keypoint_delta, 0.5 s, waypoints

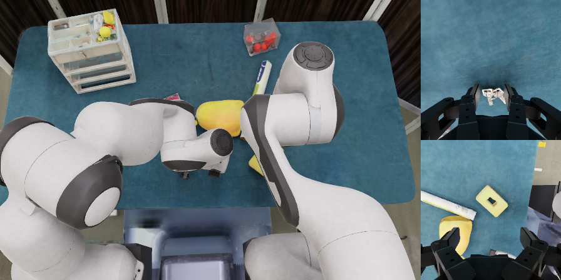R 184 873 342, 1 100 0, 9 -1 -100, 85. L -83 1146 319, -36 93 11, -27 1 -96, 36. Camera 1169, 1 95 33, 100 -1 0

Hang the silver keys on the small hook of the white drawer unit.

L500500501509500533489500464
